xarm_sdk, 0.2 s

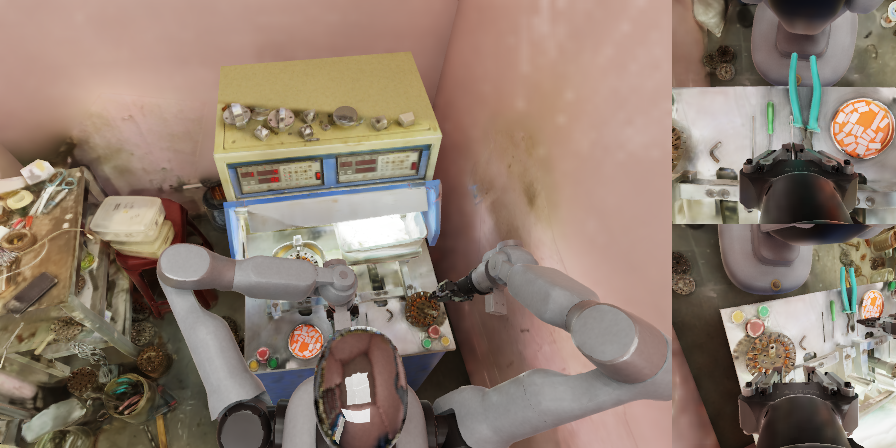R 363 -242 164, 11 42 -90, 3 90 43, 31. L 318 17 63, 1 -7 -100, -13 99 -7, 5. Camera -92 29 1226, 56 2 -83, 2 -100 -1
right.set_servo_cartesian([362.7, -242.2, 163.7, 154.4, 5.2, 175.8])
right.set_gripper_position(261)
left.set_servo_cartesian([317.6, 16.7, 63.0, -176.0, -0.1, -172.3])
left.set_gripper_position(40)

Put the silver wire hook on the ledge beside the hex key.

right.set_servo_cartesian([362.5, -242.3, 163.6, 154.4, 5.1, 175.8])
right.set_gripper_position(263)
left.set_servo_cartesian([325.7, -18.4, 63.0, -175.1, 0.1, -172.0])
left.set_gripper_position(0)
